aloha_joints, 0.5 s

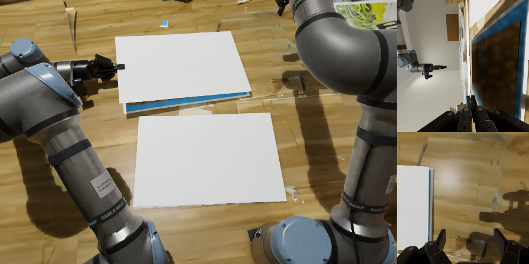R joints -102 -132 -50 -90 97 -15, 728 -505 201, -1 12 -99, 5 -99 -12, 80. L joints -69 -149 -59 -142 24 261, 712 124 76, -4 -100 -7, 0 7 -100, 4. Camera 0 -7 852, 45 -11 -89, -21 -98 1
[-1.198, -2.603, -1.036, -2.482, 0.419, 4.560, 0.05, -1.779, -2.297, -0.878, -1.578, 1.693, -0.261, 0.91]

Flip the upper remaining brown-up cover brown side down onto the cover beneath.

[-1.202, -2.624, -1.000, -2.499, 0.417, 4.559, 0.00, -1.779, -2.297, -0.878, -1.578, 1.693, -0.261, 0.91]
